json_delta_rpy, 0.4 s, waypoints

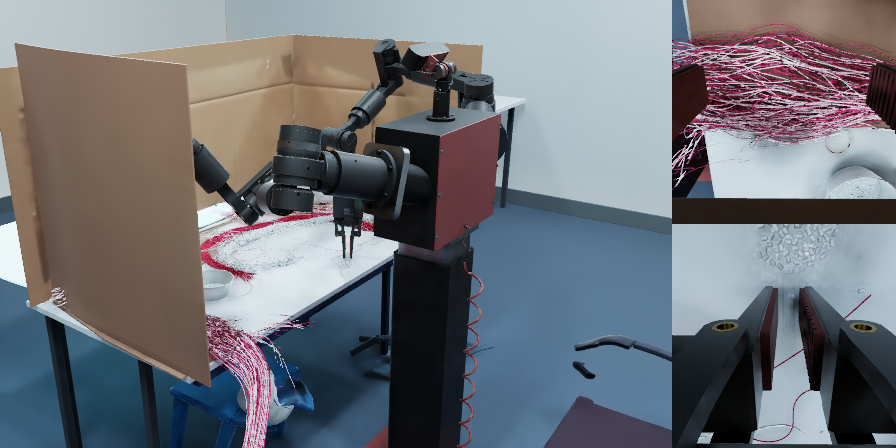R 336 -192 24, 1 0 -100, 82 58 1, 13. L 372 477 193, -1 3 -100, 100 2 -1, 86. Camera -817 1438 848, 56 -76 -34, -81 -59 0

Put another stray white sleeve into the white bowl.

{"right": {"position": {"x": 0.6, "y": -0.3, "z": -8.2}, "rotation": {"roll": 0.3, "pitch": 0.2, "yaw": 0.2}, "grip": 0.16}, "left": {"position": {"x": 0.0, "y": 0.2, "z": 0.1}}}
